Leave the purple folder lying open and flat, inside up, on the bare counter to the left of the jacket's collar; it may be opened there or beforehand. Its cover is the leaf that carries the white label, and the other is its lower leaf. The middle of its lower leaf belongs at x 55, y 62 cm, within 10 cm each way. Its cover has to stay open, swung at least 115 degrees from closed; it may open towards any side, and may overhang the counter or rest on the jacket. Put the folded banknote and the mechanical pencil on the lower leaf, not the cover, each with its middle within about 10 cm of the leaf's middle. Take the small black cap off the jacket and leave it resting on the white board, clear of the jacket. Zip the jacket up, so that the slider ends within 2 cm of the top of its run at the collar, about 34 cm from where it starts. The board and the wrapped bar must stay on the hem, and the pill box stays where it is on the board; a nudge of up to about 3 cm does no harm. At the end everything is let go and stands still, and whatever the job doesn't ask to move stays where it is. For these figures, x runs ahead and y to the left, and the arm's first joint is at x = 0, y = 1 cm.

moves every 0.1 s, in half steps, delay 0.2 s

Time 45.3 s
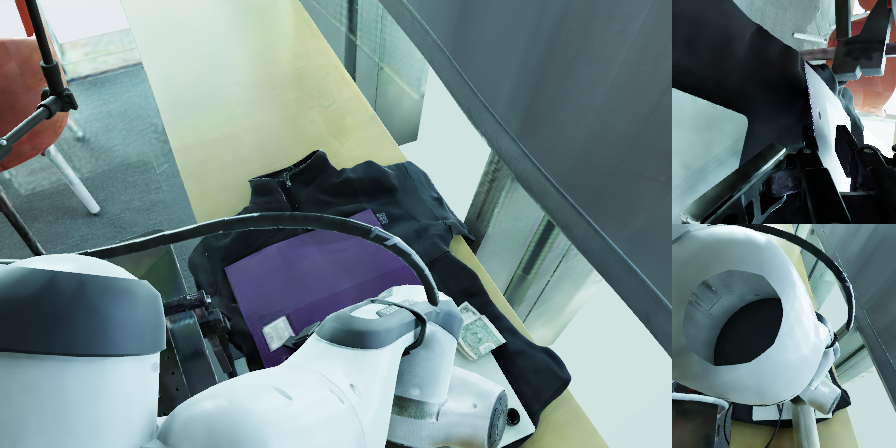C554 R483702336429552547463415537021e462576266

hold
hold
R499498504
R499498504
R499498504
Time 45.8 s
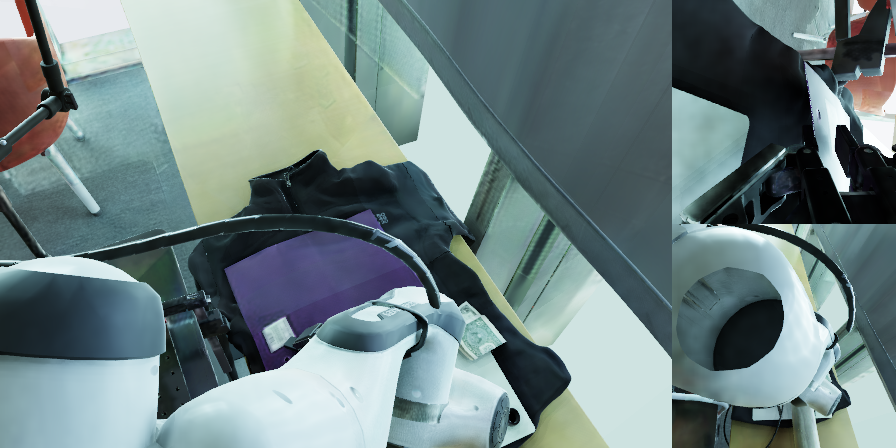C554 R483701336429551547463415537021e462576265

hold
hold
hold
hold
hold
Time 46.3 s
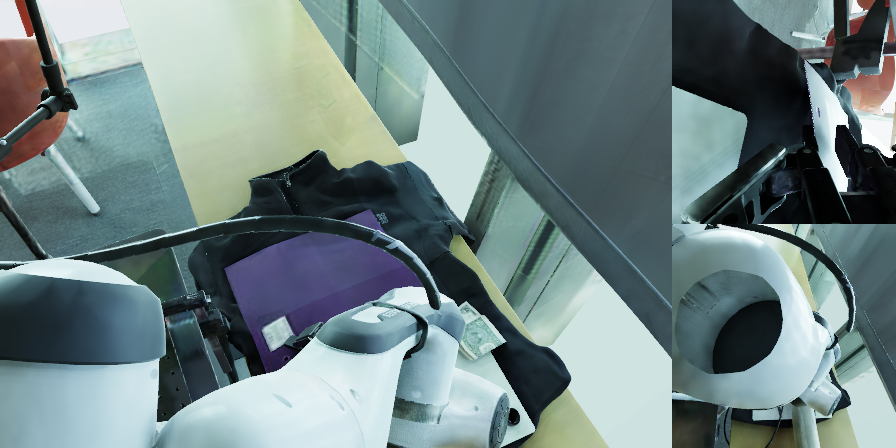C554 R483701336429551548463414536021e462577265

hold
R509496480
R521494461
R542464442496502501500
R558432430
R551398453482510503500
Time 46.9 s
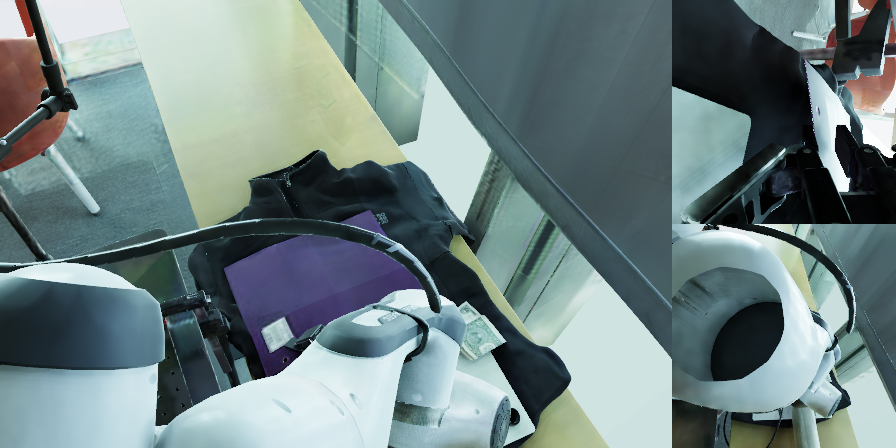C554 R484701335429551548463415536021e462577264

R537374482469518505500
R512378523460526506500
R488386551456528507500
R472420569451532508511
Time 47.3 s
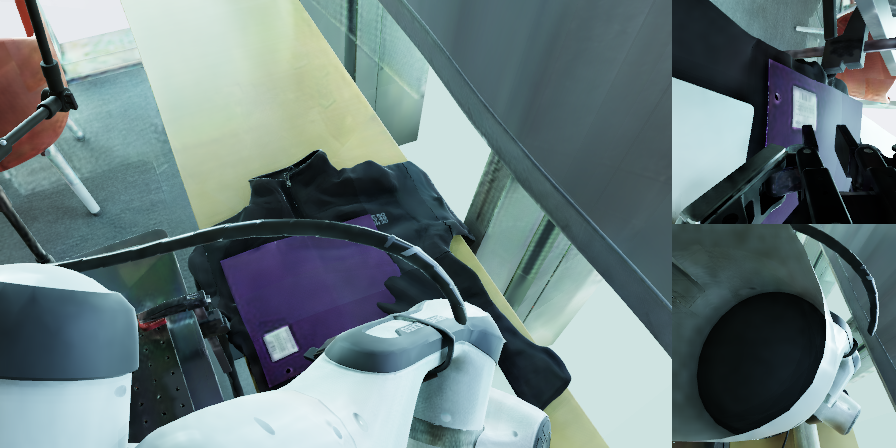C554 R492693328431553549465416542021e460572261

R466452575449532507511
R461478582450534505516
R463494585450536505508
R465502583450538505514
